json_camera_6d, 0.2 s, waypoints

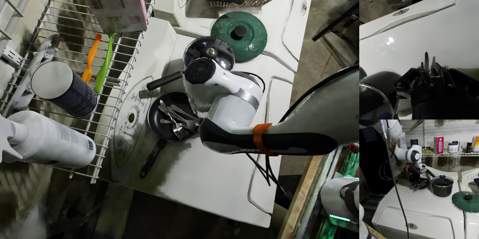R 109 21 776, 19 38 90, -56 80 -22, 38. Camera 843, 0 -27 -96
{"arm": {"position": [0.109, 0.021, 0.776], "rotation": [0.804, 0.467, -0.368, -0.563, 0.797, -0.218], "gripper": 0.038}}

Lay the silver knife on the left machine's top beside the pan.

{"arm": {"position": [0.110, 0.022, 0.797], "rotation": [0.812, 0.459, -0.360, -0.552, 0.804, -0.221], "gripper": 0.038}}
